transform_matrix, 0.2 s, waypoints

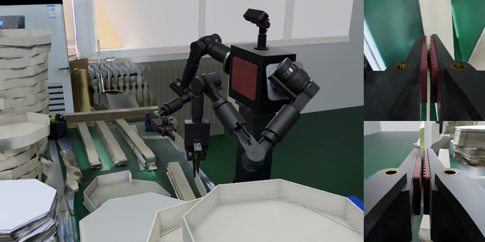R 351 -44 171, -4 100 -3, 100 4 -1, 2. L 394 341 177, 0 -3 -100, 96 -27 1, 2. Camera 938 1678 920, -32 -88 -34, -94 34 0
right matrix: 0.008 0.999 -0.035 0.351 0.031 0.035 0.999 -0.044 0.999 -0.009 -0.031 0.171; gripper: 0.002
left matrix: 0.265 0.964 0.000 0.394 0.964 -0.265 -0.030 0.341 -0.029 0.008 -1.000 0.177; gripper: 0.002

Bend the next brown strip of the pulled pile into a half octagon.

right matrix: 0.007 0.985 -0.173 0.345 0.007 0.173 0.985 -0.034 1.000 -0.008 -0.006 0.204; gripper: 0.000
left matrix: 0.403 0.915 0.000 0.389 0.915 -0.403 -0.011 0.343 -0.010 0.004 -1.000 0.220; gripper: 0.000
